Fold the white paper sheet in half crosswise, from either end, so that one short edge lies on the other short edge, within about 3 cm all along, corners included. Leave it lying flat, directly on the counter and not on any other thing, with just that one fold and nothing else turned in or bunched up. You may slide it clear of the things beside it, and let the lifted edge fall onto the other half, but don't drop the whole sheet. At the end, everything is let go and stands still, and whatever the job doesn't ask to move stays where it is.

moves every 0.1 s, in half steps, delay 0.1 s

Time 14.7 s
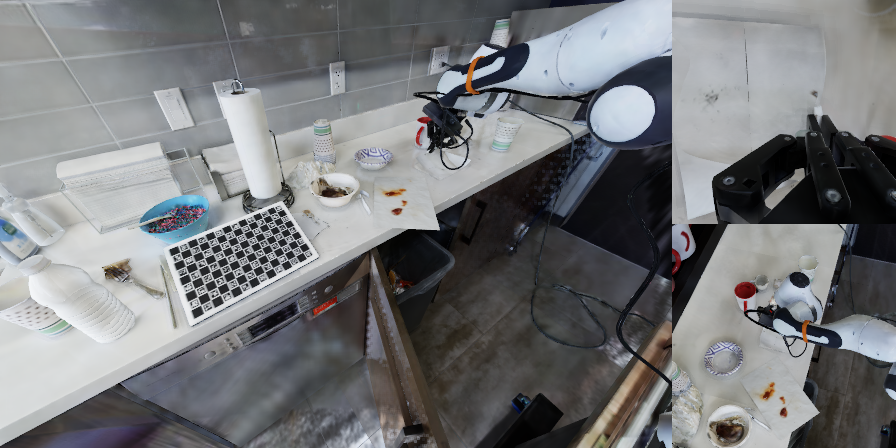C540 R586602472478593531446462576008e614522334

R499494499500500500527
R505472490497500500539
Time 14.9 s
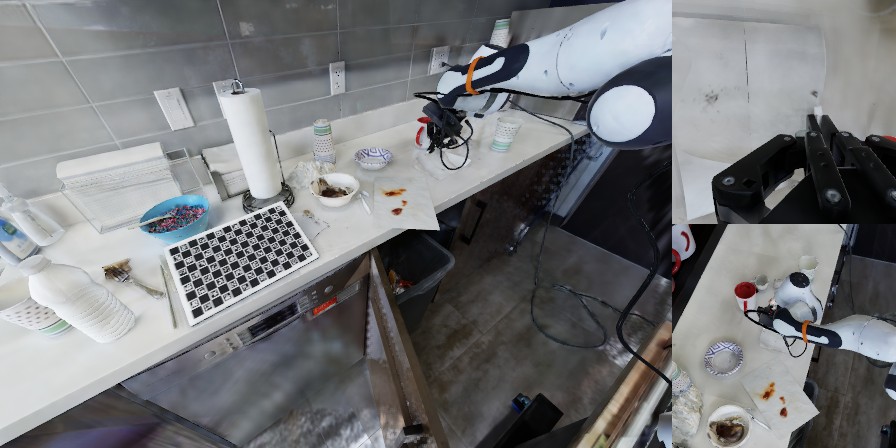C540 R586602472479593531446462576014e614522334

R511448482496500498529
R523416463492500497540
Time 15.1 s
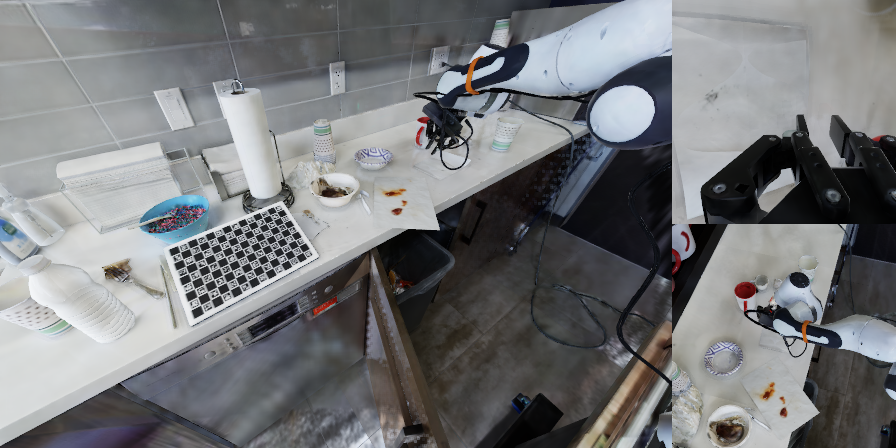C540 R587601472479593532446462575037e614521334

R533390441486500494533
R546380416481500490540
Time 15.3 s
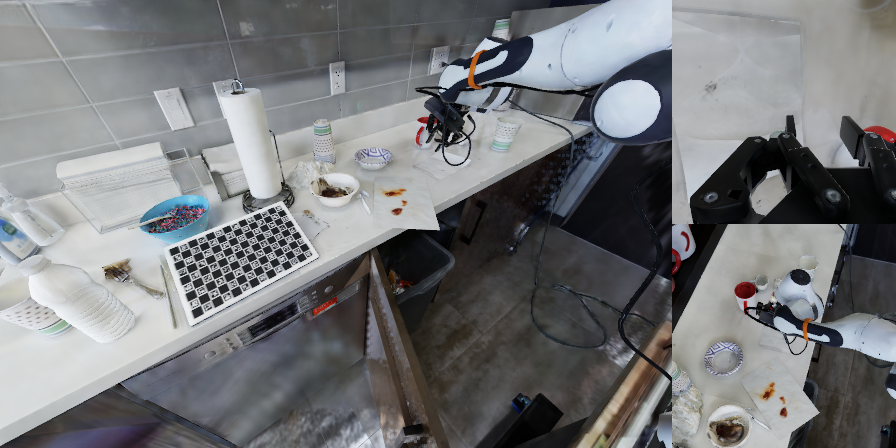C540 R588594471480593531446463576056e614517333

R554380398475500487532
R557402393475500487522
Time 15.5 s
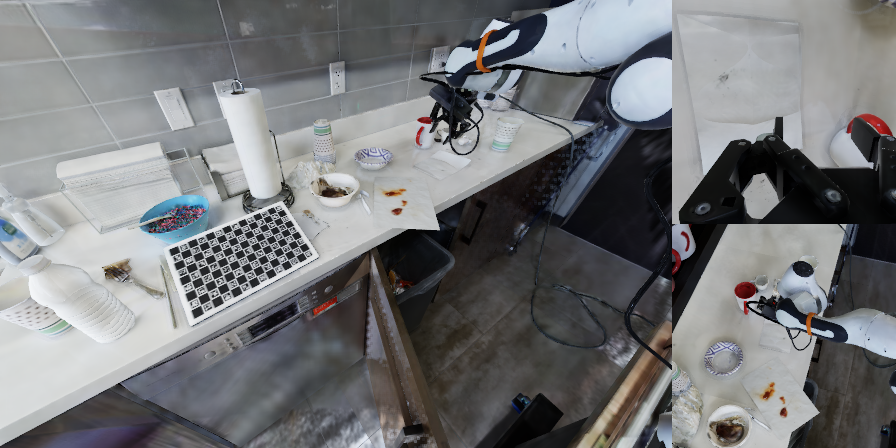C540 R592585467481594528445467577074e614511330

R554422396477500486513
R545450412482502489500
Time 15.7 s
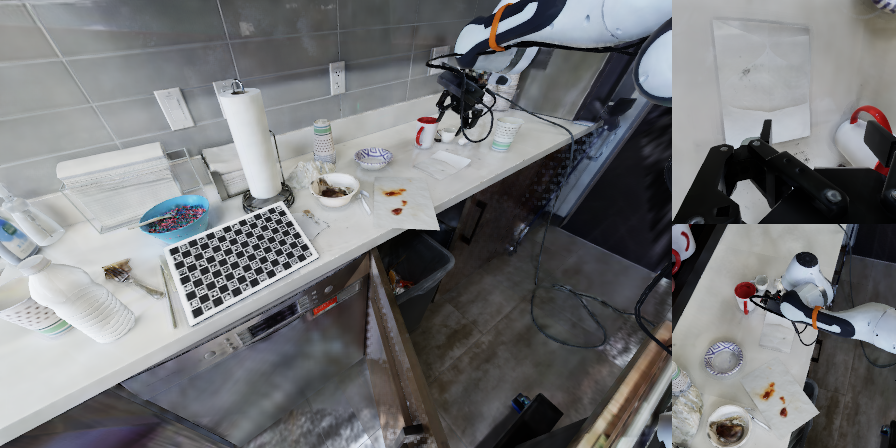C540 R595579463483595525444470578085e615506327

R534468427484502491500
R522484446488502492500
